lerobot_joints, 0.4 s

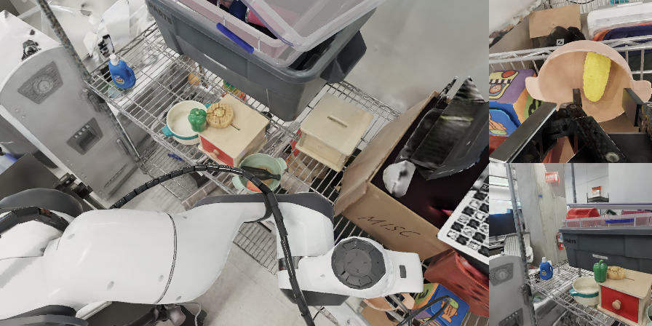R joints -37 70 -10 -56 17 148 -43, 639 -593 85, 30 -24 -92, 17 96 -20, 47. Camera 365 -455 891, 34 30 -89, 64 -77 -1
{"j1.pos": -37.3, "j2.pos": 70.2, "j3.pos": -9.8, "j4.pos": -55.9, "j5.pos": 17.1, "j6.pos": 147.9, "j7.pos": -43.2, "grip.pos": 53}

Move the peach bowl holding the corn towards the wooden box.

{"j1.pos": -37.0, "j2.pos": 67.6, "j3.pos": -9.3, "j4.pos": -60.1, "j5.pos": 16.2, "j6.pos": 149.4, "j7.pos": -46.9, "grip.pos": 32}
